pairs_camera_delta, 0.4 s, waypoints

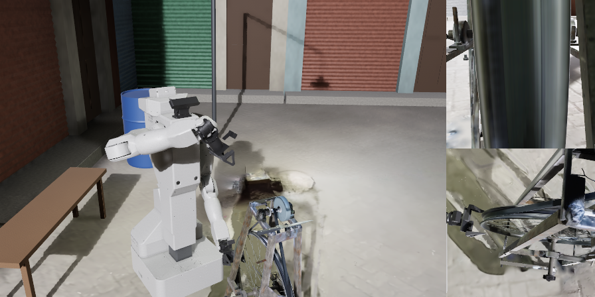R 20 55 1822, 49 69 54, 49 30 -82, 89. L 81 661 2273, 35 21 -91, -93 13 -33, 89. Base. Head 0 41. Camera 1840, 0 -94 -34

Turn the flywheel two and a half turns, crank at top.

R: position x=+0 y=+0 z=+0 grip=+1 | L: position x=+3 y=+6 z=-5 rotation rx=-0.8 ry=+0.4 rz=-0.3 grip=-44 | base forward=+0 left=+0 turn_left=+0.0
